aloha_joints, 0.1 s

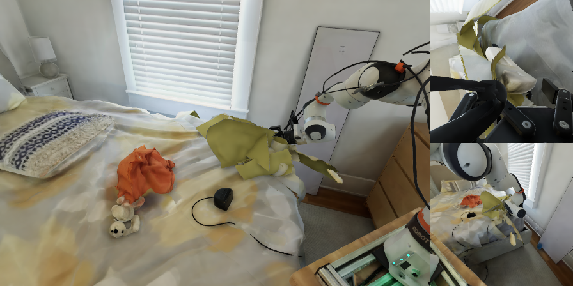R joints -24 68 10 -81 96 131 128, 760 -45 42, 66 63 -40, -37 -19 -91, 75. Camera -68 646 712, 75 -35 -56, -40 -91 4
[-0.411, 1.192, 0.168, -1.420, 1.676, 2.291, 2.233, 0.85]

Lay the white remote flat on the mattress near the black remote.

[-0.428, 1.233, 0.201, -1.382, 1.713, 2.253, 2.180, 0.86]
